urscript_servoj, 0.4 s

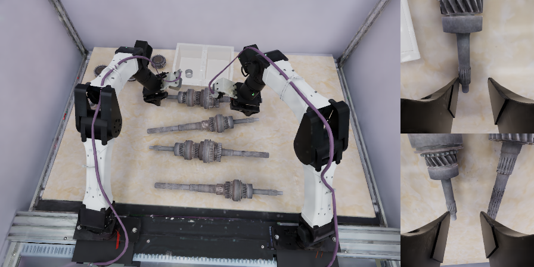R joints 23 125 113 -68 -10 -69, 421 -130 95, 7 24 -97, 100 4 8, 51. L joints -7 139 120 -64 27 84, 492 198 35, 6 -48 -88, -100 4 -8, 50. Camera -81 16 840, 46 2 -89, 4 -100 0
servoj([0.3939, 2.1832, 1.9714, -1.1926, -0.1783, -1.2094]) # right
rq_move(113) # right
servoj([-0.1277, 2.4177, 2.0997, -1.1087, 0.4791, 1.4651]) # left
rq_move(116) # left

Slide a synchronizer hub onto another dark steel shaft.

servoj([0.4264, 2.1052, 1.7979, -1.1452, -0.0474, -1.2574]) # right
rq_move(119) # right
servoj([-0.0817, 2.2885, 2.1967, -1.2904, 0.3474, 1.5442]) # left
rq_move(113) # left
